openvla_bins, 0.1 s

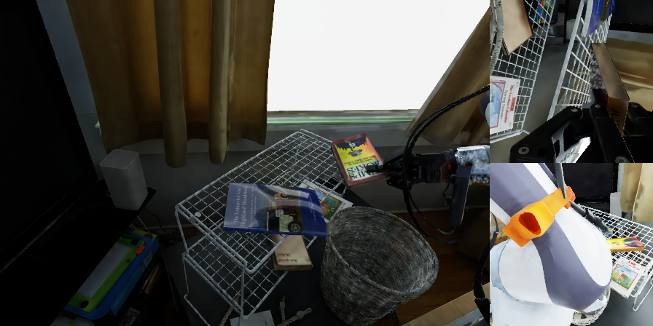R 323 22 668, -89 8 45, -34 -77 -54, 15. Camera 871, 5 -79 -61

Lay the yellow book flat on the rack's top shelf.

114 116 138 129 125 116 0
